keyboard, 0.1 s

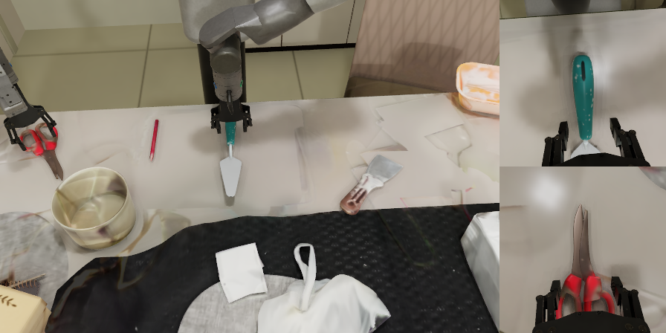R -510 718 673, 20 94 -27, -80 0 -60, 64. L -53 721 706, 0 98 18, 100 -1 7, 55. Camera 771, -1 78 63, 100 1 0

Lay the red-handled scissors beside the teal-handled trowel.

R> x1 L> d11 r1 s6 q5
